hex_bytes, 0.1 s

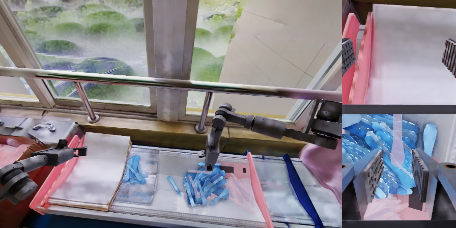R 197 729 403, 6 100 3, 9 -4 99, 29. L -419 647 439, 2 69 72, 100 1 -4, 81. Base. Camera 808, 2 69 72, 100 -3 0

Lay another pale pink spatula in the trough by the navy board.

84A7F98018008008009F9800800800800800800000800800800
